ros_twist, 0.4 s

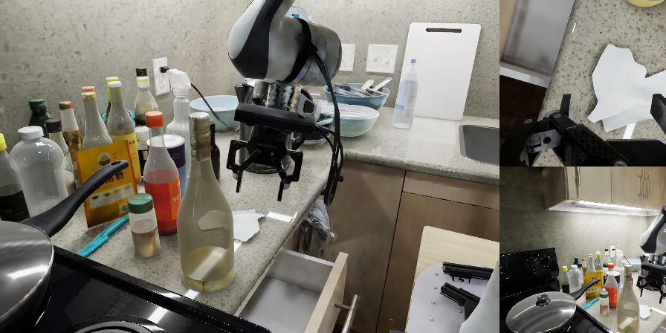R 438 -100 77, 5 26 -97, 94 33 13, 79. Camera 159 469 422, 43 -81 -41, -88 -47 0

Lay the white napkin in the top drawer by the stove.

twist: {linear: {x: 0.061, y: 0.015, z: 0.004}, angular: {x: -0.10, y: 0.07, z: 0.09}}
gripper: {position: 0.079}
